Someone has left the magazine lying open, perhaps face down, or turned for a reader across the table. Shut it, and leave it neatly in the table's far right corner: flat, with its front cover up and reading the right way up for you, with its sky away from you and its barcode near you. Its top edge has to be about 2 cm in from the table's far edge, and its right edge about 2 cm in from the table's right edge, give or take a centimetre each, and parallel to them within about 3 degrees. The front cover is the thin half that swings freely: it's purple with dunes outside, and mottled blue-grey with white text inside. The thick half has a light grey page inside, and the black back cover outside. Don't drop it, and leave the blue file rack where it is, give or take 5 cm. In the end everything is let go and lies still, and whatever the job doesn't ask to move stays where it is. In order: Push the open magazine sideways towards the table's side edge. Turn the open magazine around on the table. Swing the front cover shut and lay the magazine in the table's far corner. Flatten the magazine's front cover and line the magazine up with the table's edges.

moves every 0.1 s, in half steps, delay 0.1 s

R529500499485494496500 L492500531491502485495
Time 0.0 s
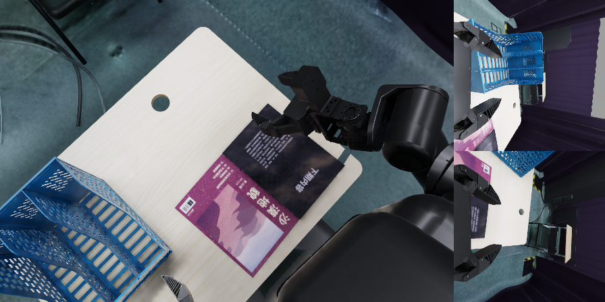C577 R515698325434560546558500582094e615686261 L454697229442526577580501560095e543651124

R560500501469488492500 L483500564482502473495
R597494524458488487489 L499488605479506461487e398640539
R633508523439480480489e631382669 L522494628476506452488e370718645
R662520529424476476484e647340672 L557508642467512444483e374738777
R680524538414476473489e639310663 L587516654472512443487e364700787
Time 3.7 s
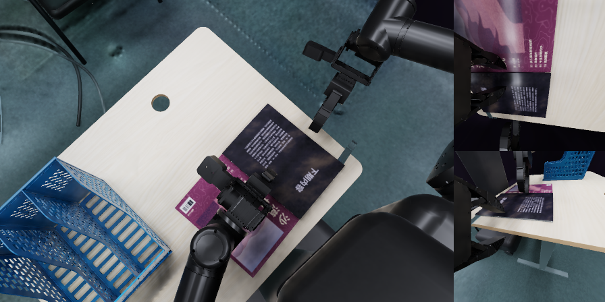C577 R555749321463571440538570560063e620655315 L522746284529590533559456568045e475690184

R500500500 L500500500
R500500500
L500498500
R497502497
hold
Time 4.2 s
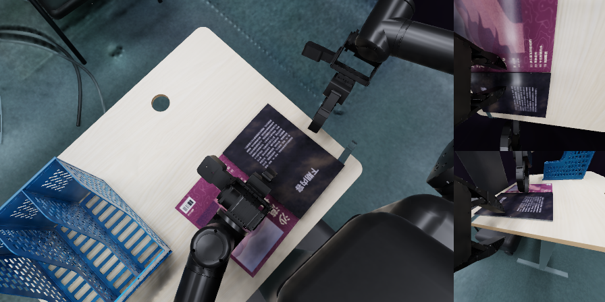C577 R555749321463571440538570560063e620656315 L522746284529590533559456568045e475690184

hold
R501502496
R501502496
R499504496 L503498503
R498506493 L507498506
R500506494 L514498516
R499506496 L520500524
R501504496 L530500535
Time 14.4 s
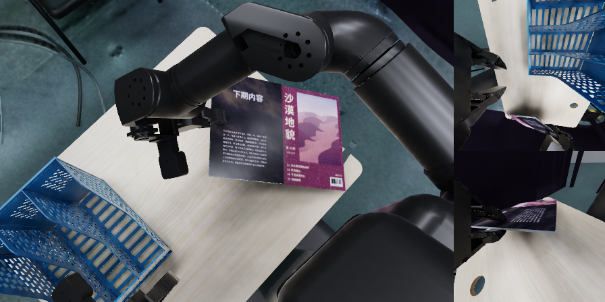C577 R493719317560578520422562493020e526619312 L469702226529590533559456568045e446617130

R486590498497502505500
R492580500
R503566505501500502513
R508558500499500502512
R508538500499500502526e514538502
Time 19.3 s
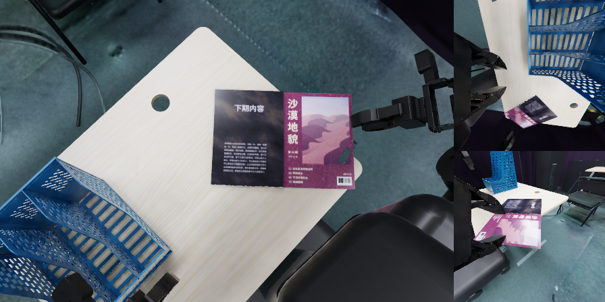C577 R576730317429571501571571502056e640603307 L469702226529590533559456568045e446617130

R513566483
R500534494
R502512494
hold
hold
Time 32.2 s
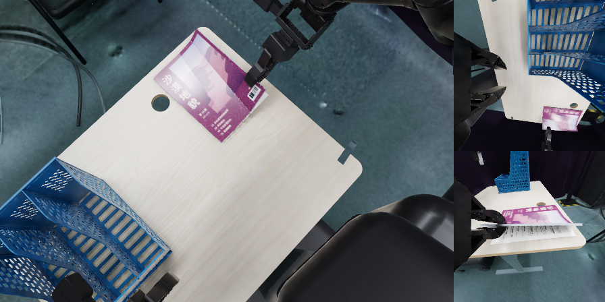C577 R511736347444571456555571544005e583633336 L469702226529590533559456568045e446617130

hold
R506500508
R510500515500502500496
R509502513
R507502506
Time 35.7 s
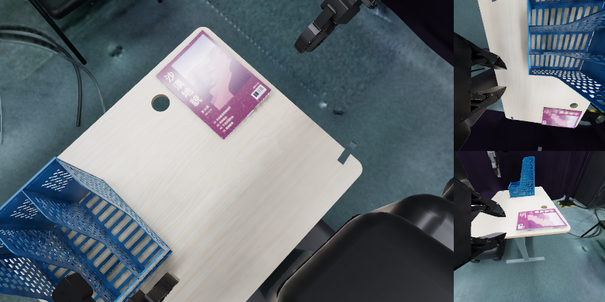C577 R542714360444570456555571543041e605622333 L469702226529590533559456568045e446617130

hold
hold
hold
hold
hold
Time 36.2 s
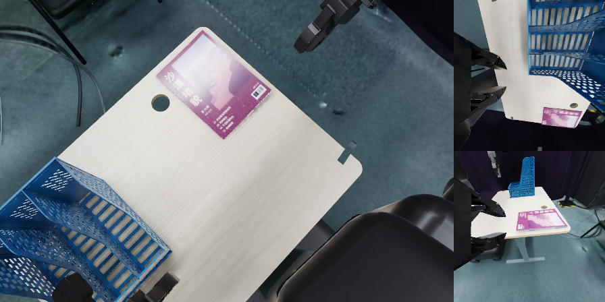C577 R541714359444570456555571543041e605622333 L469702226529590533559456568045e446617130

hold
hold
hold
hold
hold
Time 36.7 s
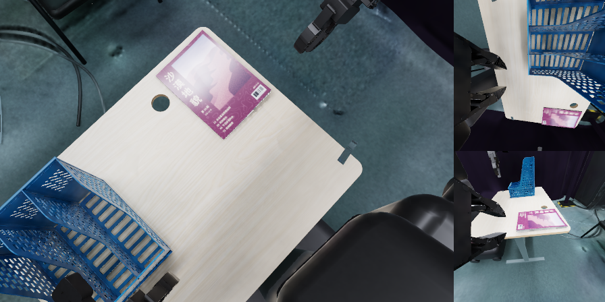C577 R541714359444570456555571543041e605622333 L469702226529590533559456568045e446617130

hold
hold
hold
hold
hold
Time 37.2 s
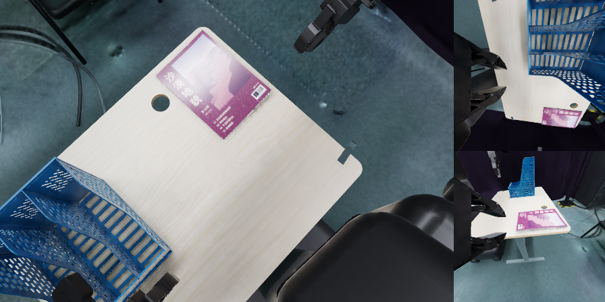C577 R541714359444570456555571543041e605622333 L469702226529590533559456568045e446617130

done
